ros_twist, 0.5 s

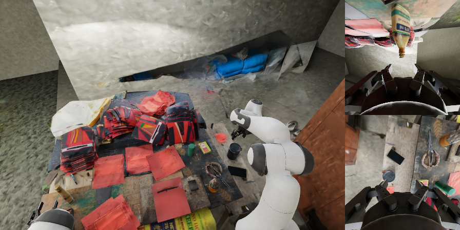R 572 -500 210, -1 9 -100, -12 99 9, 85. L 403 716 199, 99 -11 0, 11 99 0, 65. Camera -100 149 1194, 71 -17 -69, -23 -97 0

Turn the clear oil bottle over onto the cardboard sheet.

right_twist: {linear: {x: 0.000, y: 0.000, z: 0.000}, angular: {x: 0.00, y: 0.00, z: 0.00}}
right_gripper: {position: 0.085}
left_twist: {linear: {x: 0.000, y: 0.001, z: 0.000}, angular: {x: 0.00, y: 0.00, z: 0.00}}
left_gripper: {position: 0.065}
